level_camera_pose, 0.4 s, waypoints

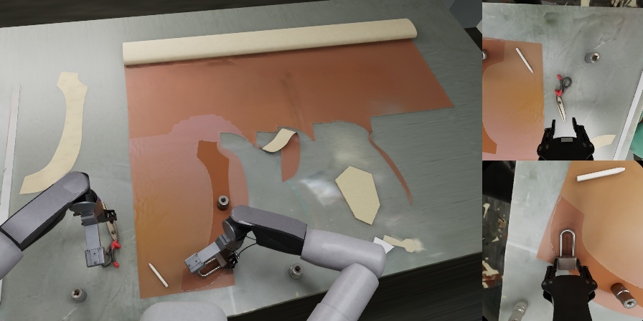R 66 1167 340, -8 100 -5, -53 0 85, 47. L -295 1069 406, -3 99 11, -96 0 -27, 44. Camera 1191, 9 85 51, 99 -10 0
R516792335492600495447500585047 L426767351497599511404500473044

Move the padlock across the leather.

R516787335491600496447499585033
